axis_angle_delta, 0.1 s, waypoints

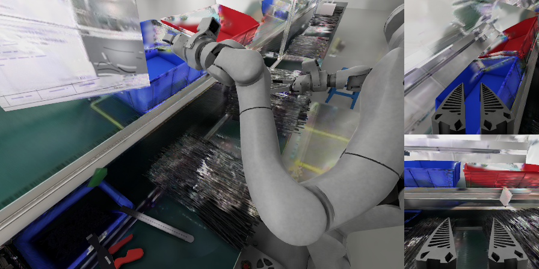R 357 -262 384, 94 -1 -35, 0 -100 1, 119. L 640 108 620, 89 -45 -11, -40 -64 -66, 47. Base. Camera 150 665 818, 42 -64 -64, -84 -55 0

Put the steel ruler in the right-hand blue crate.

right position: 0.0 0.0 0.0; gripper: 11.9
left position: -4.8 3.1 -4.0; rotation: -0.71 0.45 0.54 9.7; gripper: 4.8
base: 0.0 0.0 0.0
